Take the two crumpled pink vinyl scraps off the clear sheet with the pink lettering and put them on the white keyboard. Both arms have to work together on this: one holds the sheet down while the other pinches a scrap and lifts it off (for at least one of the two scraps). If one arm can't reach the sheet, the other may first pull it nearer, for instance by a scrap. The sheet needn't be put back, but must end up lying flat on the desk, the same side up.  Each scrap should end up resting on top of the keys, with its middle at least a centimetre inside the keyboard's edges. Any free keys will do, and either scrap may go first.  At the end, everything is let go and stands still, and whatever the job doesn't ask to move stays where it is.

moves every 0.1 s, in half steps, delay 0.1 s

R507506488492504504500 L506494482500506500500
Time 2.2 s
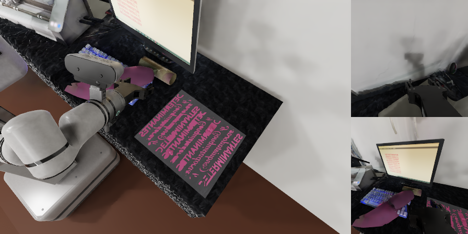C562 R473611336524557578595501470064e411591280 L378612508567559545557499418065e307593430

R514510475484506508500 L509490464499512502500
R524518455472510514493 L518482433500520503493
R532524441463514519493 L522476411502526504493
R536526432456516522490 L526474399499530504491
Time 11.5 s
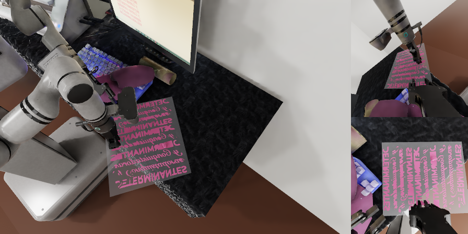C562 R449655306500600500522500403016e410587275 L442644336557564448418547469041e359576415

hold
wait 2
L501504498
L504508495
L504506495
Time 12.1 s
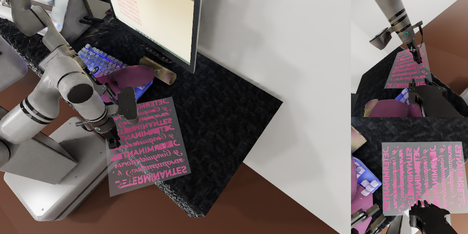C562 R449655306500600500522500403016e410587275 L442645335557564448418547468041e360575414

L505506494
L505510494
L505506494
L503506492
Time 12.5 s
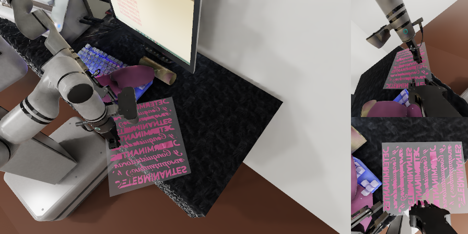C562 R449655306500600500522500403016e410587275 L443646335557564448418547468041e363572412

L504508491
L505506494
L504502495
L500506500
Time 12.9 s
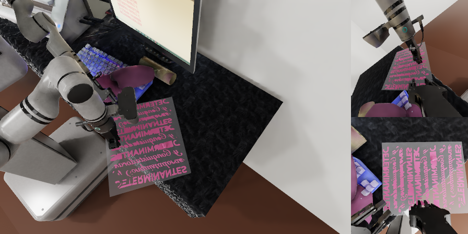C562 R449655306500600500522500403016e410587275 L443648333557564448418547468041e366567409

L499508502
L499508502
L498508503
L495508504
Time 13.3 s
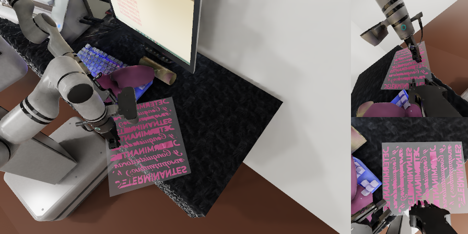C562 R449655306500600500522500403016e410587275 L443650334556564447417547468041e367566408

L494510505
L492510504
L492512504
L500500500
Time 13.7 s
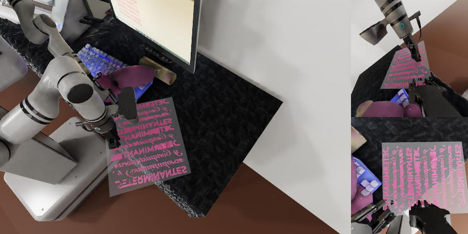C562 R449655306500600500522500403016e410587275 L442650334557563447418547468041e366567409

L500500500500500500500
hold
hold
L499502502
